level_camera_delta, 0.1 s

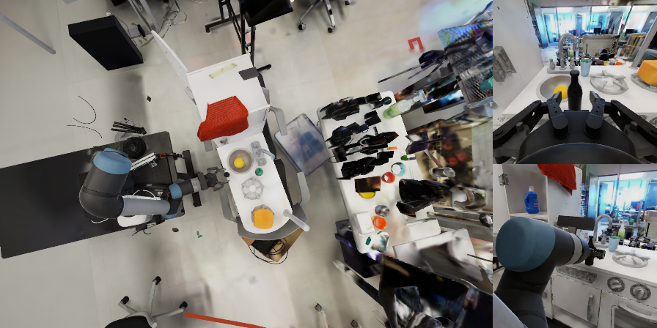R -118 1059 48, 88 37 31, 33 0 -94, 60. Camera 1200, 0 99 11, 100 0 0

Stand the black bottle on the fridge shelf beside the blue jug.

R501501502500500500499
